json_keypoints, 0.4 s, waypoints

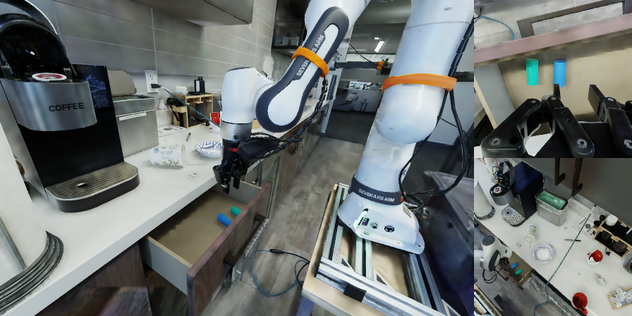R 372 211 2, 1 -1 -100, 20 98 -1, 41. Camera 103 649 334, 46 -79 -41, -84 -53 7
{"arm": {"points": [371.6, 211.9, 121.7, 366.2, 181.0, 1.9, 378.7, 240.8, 1.5]}}

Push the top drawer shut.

{"arm": {"points": [254.8, 293.9, 118.2, 263.2, 263.8, -1.6, 262.2, 324.7, -1.5]}}
